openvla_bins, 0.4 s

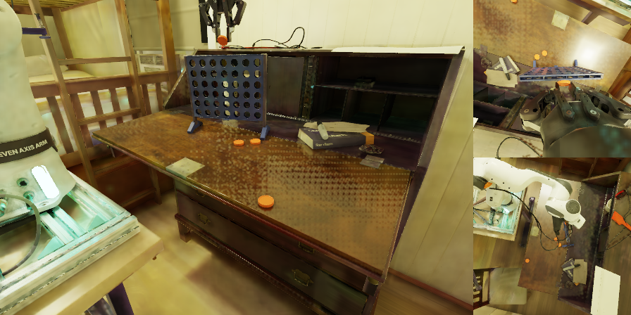R -38 -352 683, 2 90 44, -94 -13 31, 30. Camera 269, -1 -90 -43

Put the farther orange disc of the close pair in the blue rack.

127 141 129 129 126 124 0
